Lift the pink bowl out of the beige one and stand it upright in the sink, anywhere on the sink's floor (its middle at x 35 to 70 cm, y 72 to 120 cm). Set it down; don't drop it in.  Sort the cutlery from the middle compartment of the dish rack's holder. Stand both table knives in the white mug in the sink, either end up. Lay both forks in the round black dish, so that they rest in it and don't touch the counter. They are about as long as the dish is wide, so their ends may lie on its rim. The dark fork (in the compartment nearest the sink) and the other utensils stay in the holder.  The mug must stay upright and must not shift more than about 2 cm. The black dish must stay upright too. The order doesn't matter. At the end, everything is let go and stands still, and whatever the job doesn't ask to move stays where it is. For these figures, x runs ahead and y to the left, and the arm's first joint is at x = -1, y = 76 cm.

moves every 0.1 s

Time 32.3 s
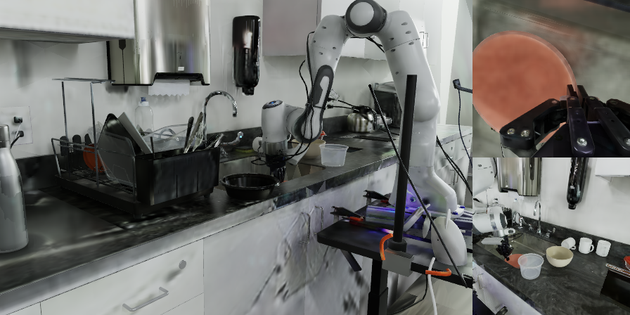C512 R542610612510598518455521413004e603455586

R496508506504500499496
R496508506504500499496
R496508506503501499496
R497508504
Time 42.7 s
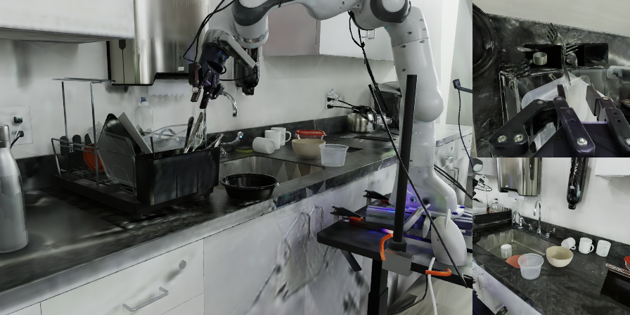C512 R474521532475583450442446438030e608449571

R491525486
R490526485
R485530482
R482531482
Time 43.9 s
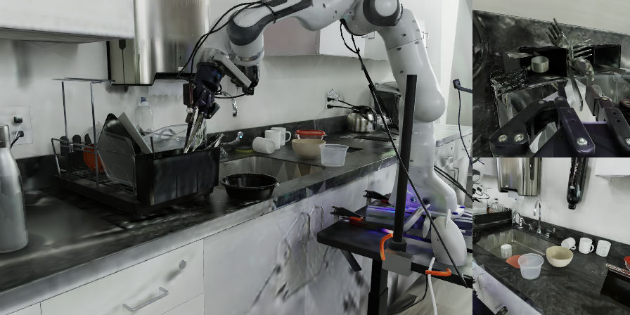C512 R471535525475583450442446439023e602453570

R492499499501499501472
R493500499501499501481
R493501499501499500490
R494502499
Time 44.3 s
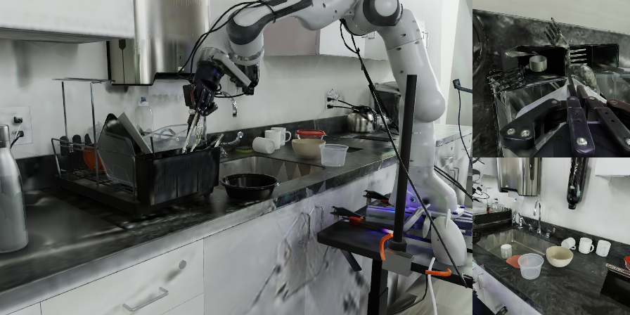C512 R470534525475583450442446439004e602453570

R494502499
R494502499
R495502499
R497502498
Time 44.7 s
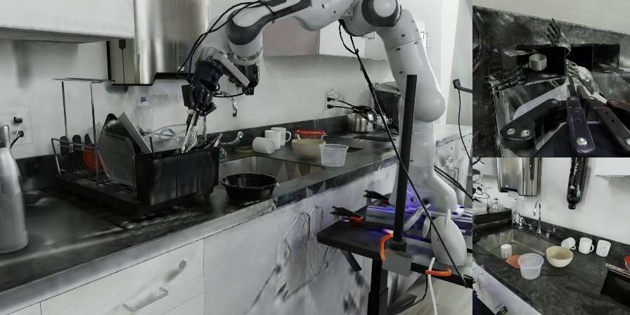C512 R469534525475583451443446438004e601454570

R498501499
R499501499
R504487508
R510472516
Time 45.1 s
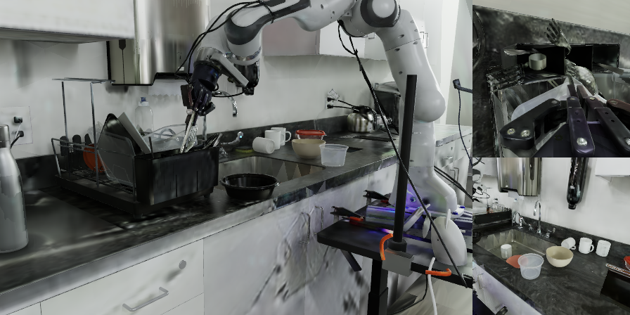C512 R469534525476583450443446438004e601454570

R519452524503504503496
R528434530505506506496
R537423532507508508496
R537441525506507505496
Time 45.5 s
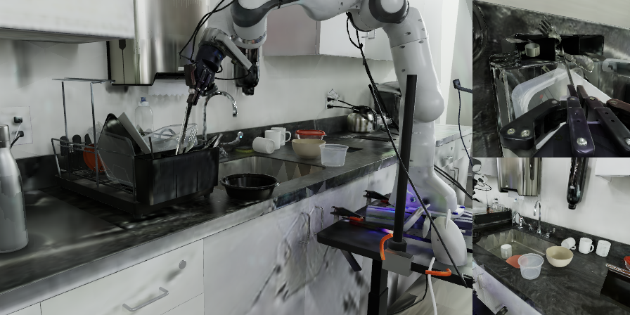C512 R470517532469583454444444438004e609449570

R542444527507507505496
R542447532505505502496
R541443539504504501496
R540442546502503500496
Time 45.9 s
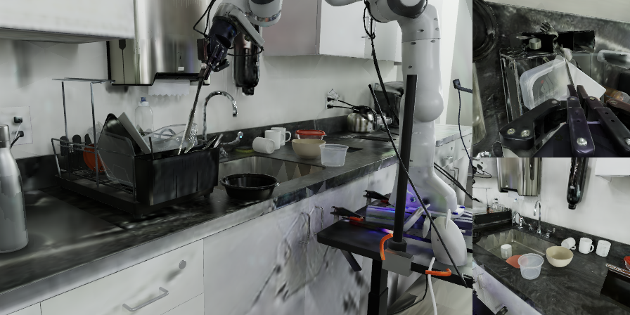C512 R478501540464584459444445438004e621444568

R539443549
R537457547502501500496
R536471544
R534482540502499501496
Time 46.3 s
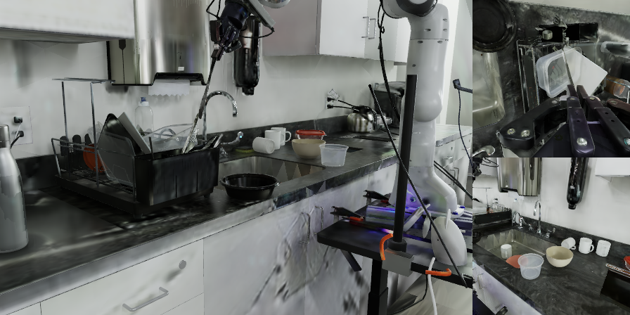C512 R485489553464585462441447438004e629442568

R534493539502499501496
R535499539503499501496
R537503539503499501496
R537511537503499501496
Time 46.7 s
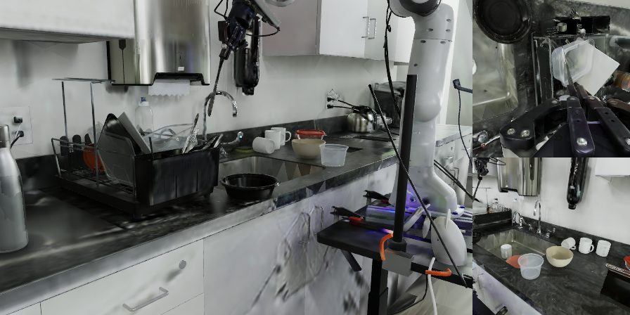C512 R492488568464586465441450437004e633441568

R537519535504499502496
R536524532504500502496
R534529530505500502496
R531532528505500503496
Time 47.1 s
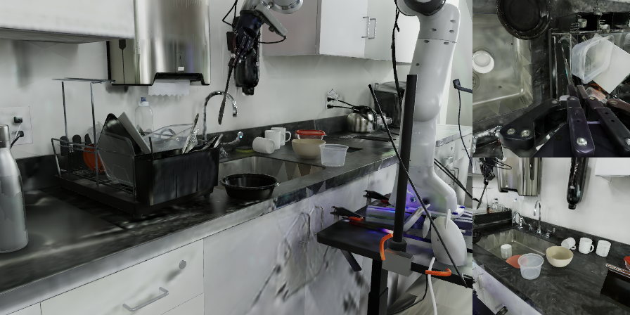C512 R498495578465588468440453436004e637440568

R529534527505500504496
R529536527506501504496
R529536528506501505496
R529535528506501504496
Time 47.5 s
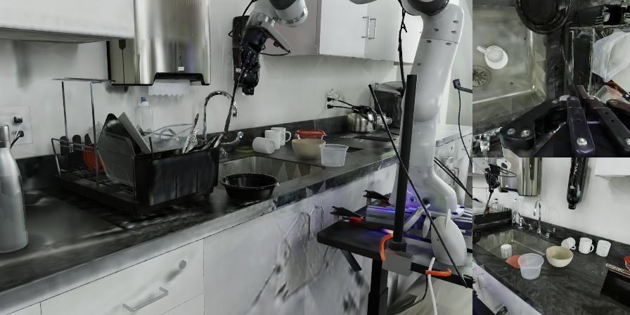C512 R503507586464589472439455434004e640440567

R530535528506501504496
R530534529506501504496
R529534529506501504496
R529534529506501504496
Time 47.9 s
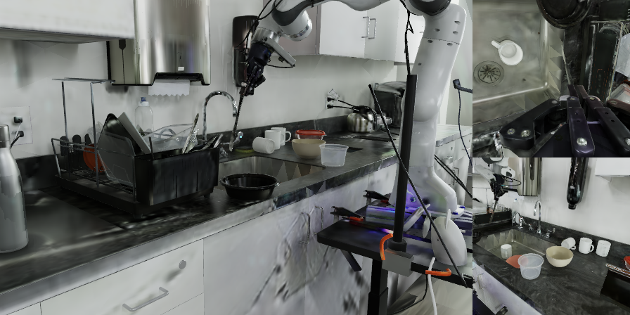C512 R508518594463590477439458433004e642440567

R529534528506501504496
R529533528506501504496
R529533528506501504496
R529533528506501504496
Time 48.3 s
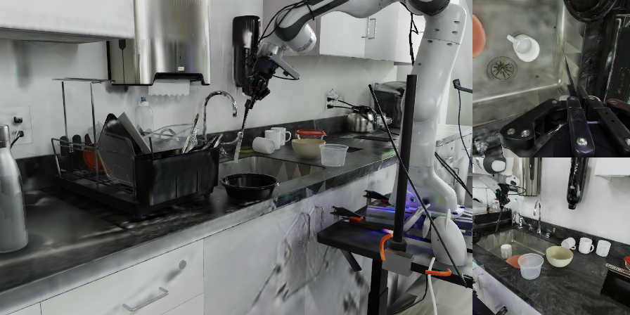C512 R512529603462591482438461432004e642440568

R528533528506501504496
R527533527506501504496
R525530525505501504496
R522527521504500504496
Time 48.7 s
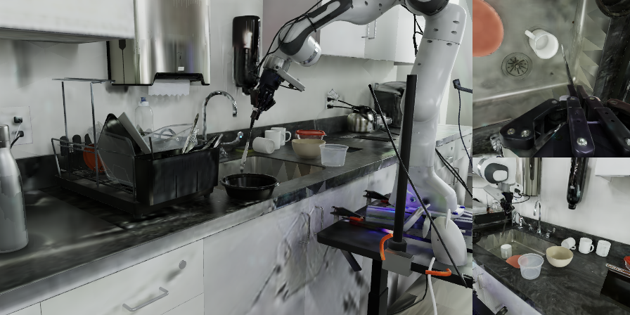C512 R518538610462591487438464431004e642440568

R518522518503500504496
R515516514502501504496
R513513512502501504496
R512510510501501504496
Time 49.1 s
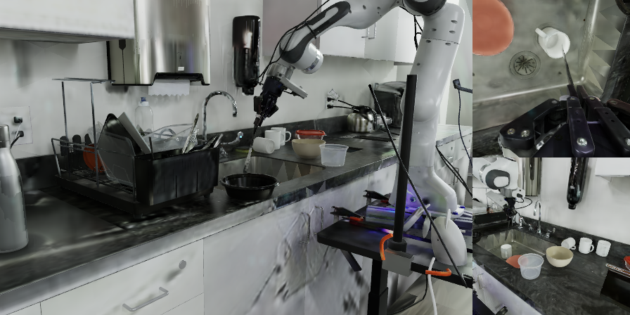C512 R521545614461592489438466430004e641440569

R511509509501501504496
R511508509501501504496
R510507509501501503496
R511507509501501503496
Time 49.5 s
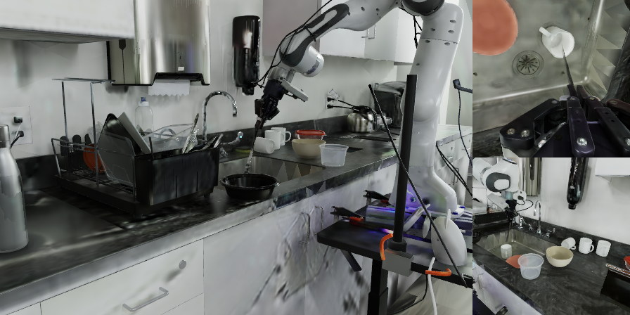C512 R522548616461592490438466430004e640440570

R510507509501501503496
R510505507501501504496
R509503505501500504496
R509501504501500503496
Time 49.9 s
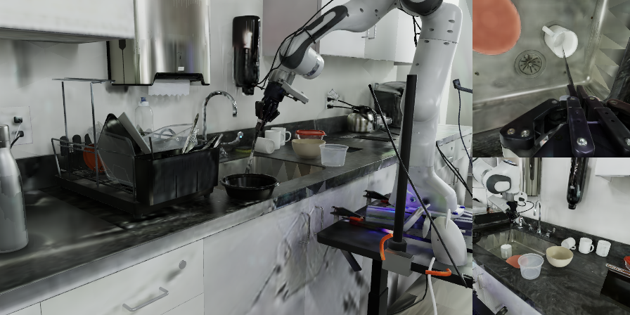C512 R522549617461592491438466429004e640440570

R508500503501501503496
R508499503500501503496
R508499503500501503496
R508499502
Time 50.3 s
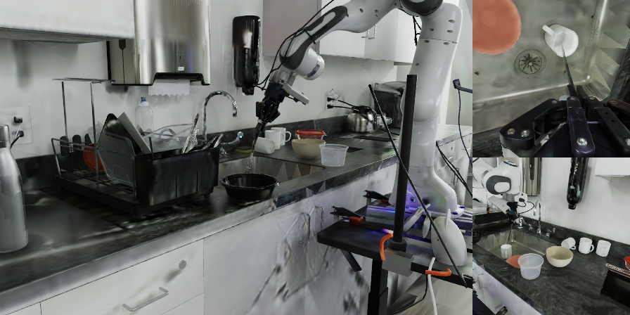C512 R523550618460591491438465430004e640440570

R507498501
R505496499
R503496498
R502496498
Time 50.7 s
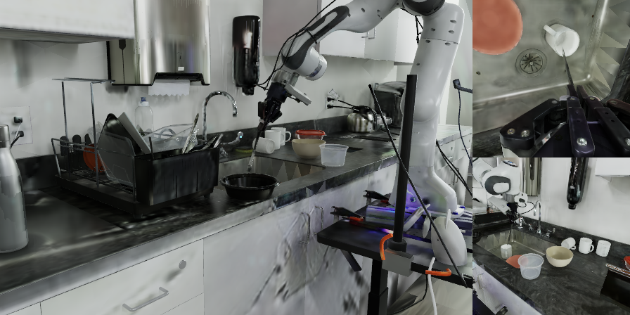C512 R524549618458590491438465430004e641440570

R501498499
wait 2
R499502500
R499502500
R499502500
R498501500
R498501500
R498501500
R498501500
R498501500
R498501500
hold
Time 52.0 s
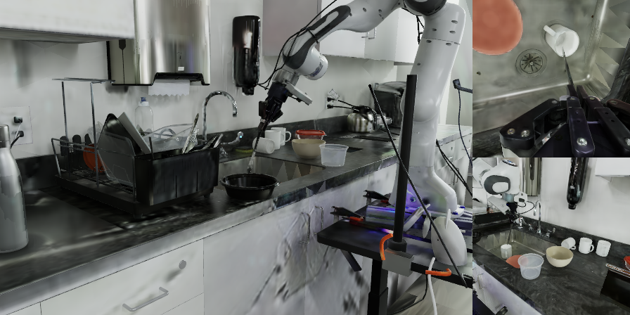C512 R525549618458590492438465430004e642440569

hold
hold
hold
hold
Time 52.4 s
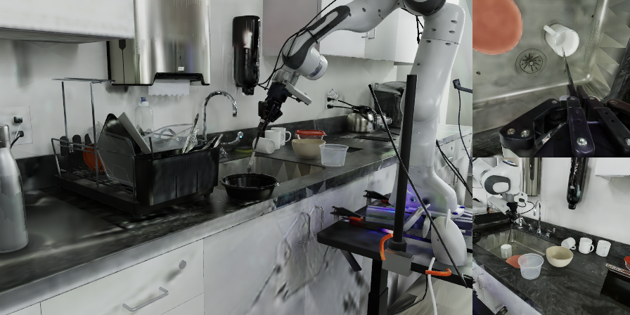C512 R524549618458590491438465430004e642440570

hold
hold
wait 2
R497510496500499501496
R492519493
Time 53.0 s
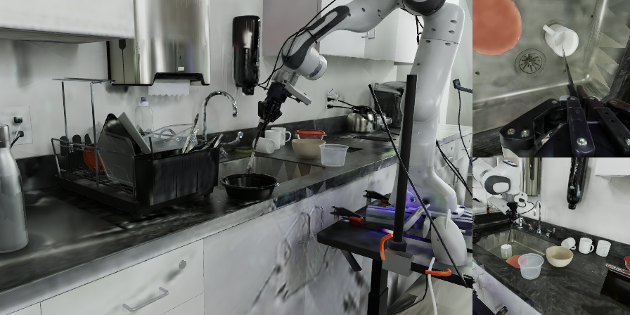C512 R524550618458590491439464430004e640440570

R488532491
R486542492
R485549492
R489539496
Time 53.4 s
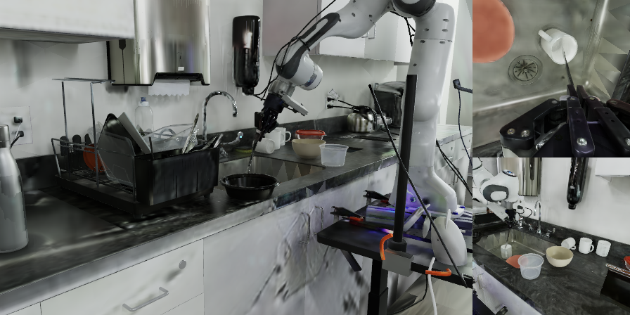C512 R521561614458590489439463430004e633441573

R488538496
R486537497503501502496
R486534497503501502496
R487533497503500501496
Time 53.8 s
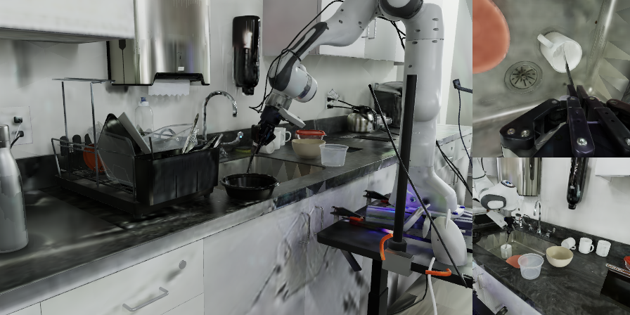C512 R518571611458590489439463430004e624443576

R490524500
R492515502
R495507504503501502540
R497502504503501502540
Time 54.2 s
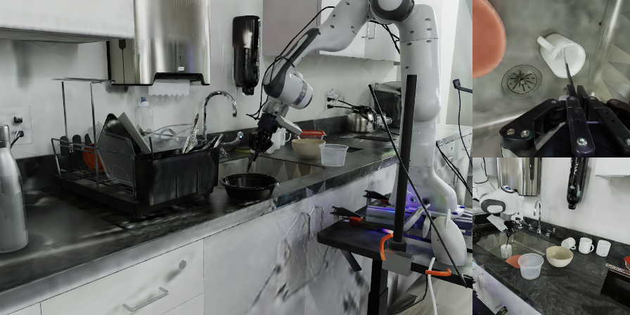C512 R516577610458590489439463430005e619445577

R498499504503501502538
R500499504503501501530
R500500504503501501522
R501500503503501501513
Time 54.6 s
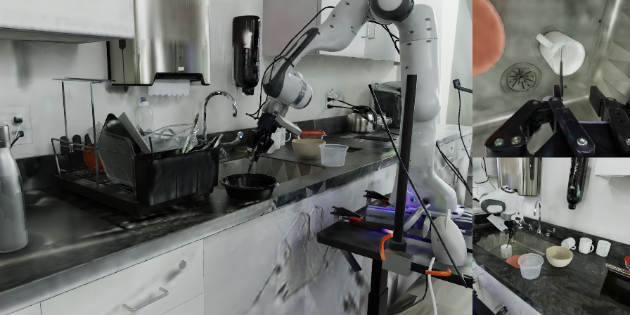C512 R515576611457590489440463430039e619445577

R501501502502501500505
R502502501
R503502500
R503501500
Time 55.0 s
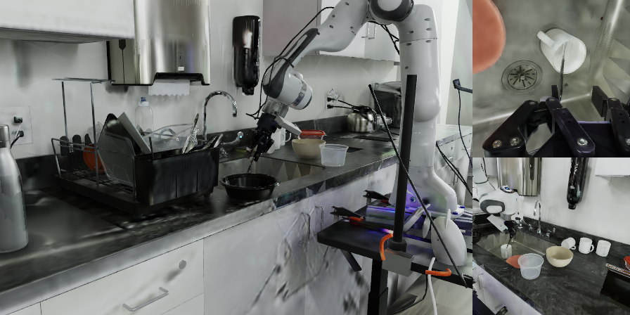C512 R515576611457590491439464429044e618445577

R503501500
R502500499
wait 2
R507475503
R513452507
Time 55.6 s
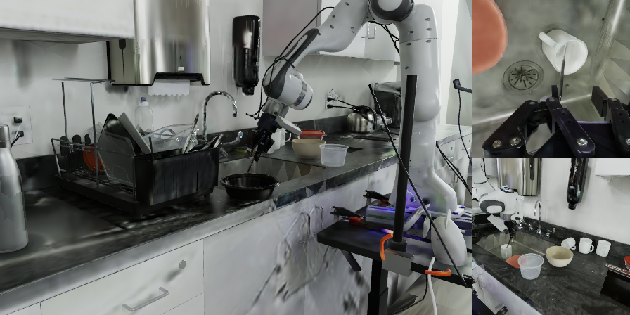C512 R515575612457590492439465429044e620445577

R509439494498500500500
R507433477494499500500
R500440458492498499500
R495448446491498497500
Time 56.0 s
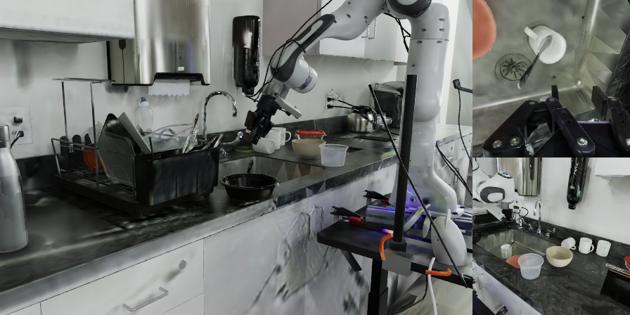C512 R513558606456589488441462429044e631441572

R490456440491498497495
R485459438491498496495
R482460440491498496494
R480459442491498496500
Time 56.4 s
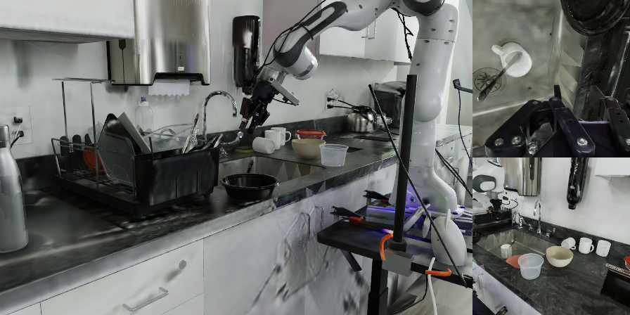C512 R508546587458589480442457431038e636440568

R479459444491498496500
R479459444491498496500
R479459444492498496500
R479459444492498496500
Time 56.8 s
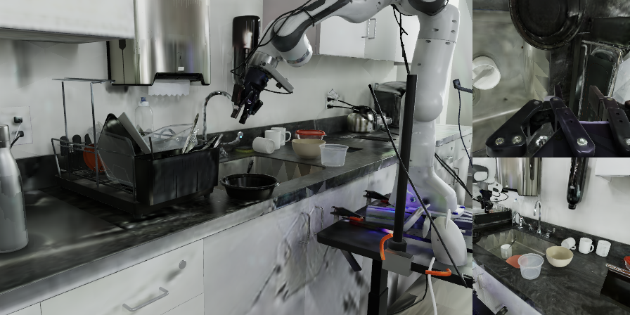C512 R501535569460587472443453433037e637440566

R480463450493498496495
R481468456493498496495
R482472462494498496500
R479478464494498495500
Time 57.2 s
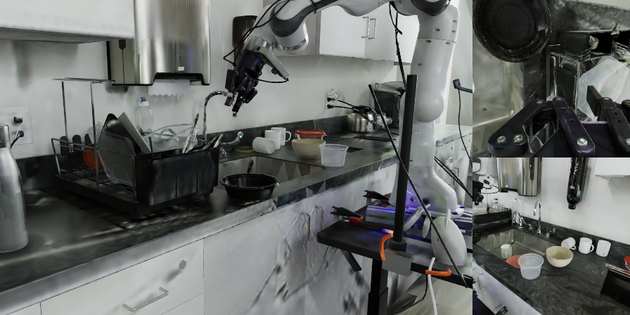C512 R496525555461586466444449435032e636440565

R476482463494498495500
R473485462494498495500
R470490463494498495500
R469494466495499495500
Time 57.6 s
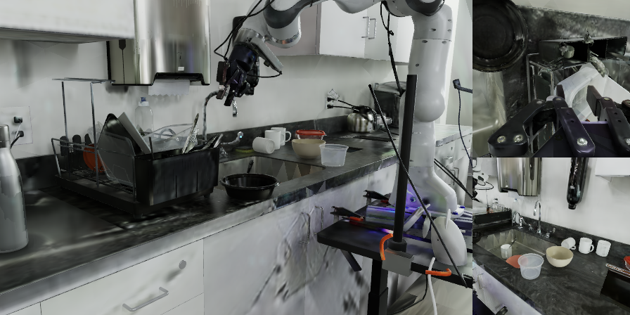C512 R490520543463584461444446437032e631441566

R470497471496499496500
R473499476497499496500
R480499484497499496500
R483499488498499497500
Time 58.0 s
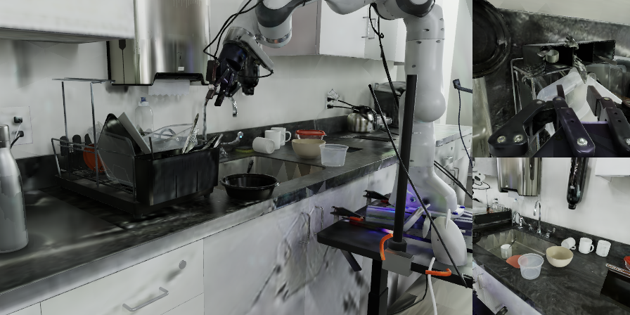C512 R484519535464584459444445438032e624443566

R485500491498500497500
R487500491498500497500
R488500492499500497500
R488500492499500497500
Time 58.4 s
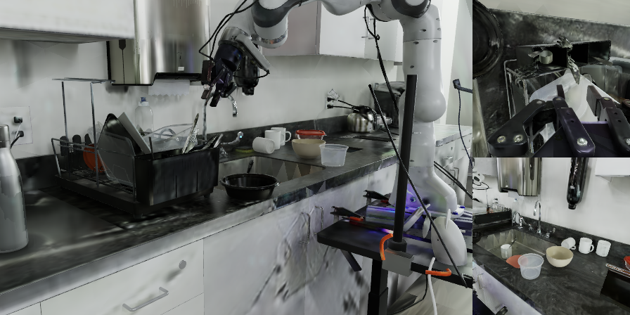C512 R481520532465583457444445438032e621444567

R488500493499500497500
R489500493499500497500
R489500494499499497500
R491500497
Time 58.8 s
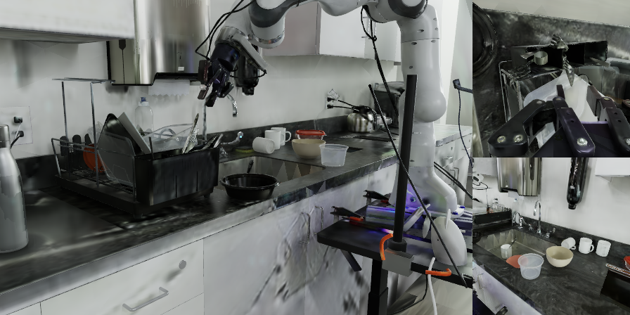C512 R479520530465583457444444438032e618445567

R494500499
R496500500
R497500501
R498500501
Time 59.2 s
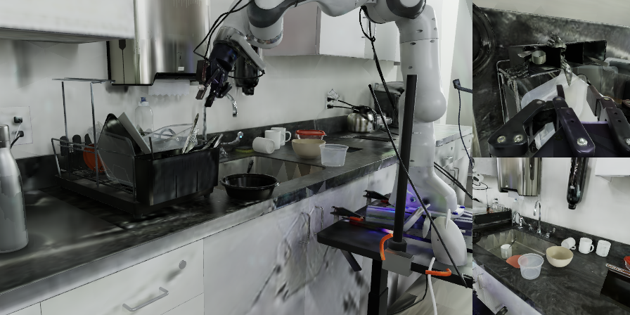C512 R478520530465583456444444438032e617445567

hold
R498500501
R498500502
R499501502
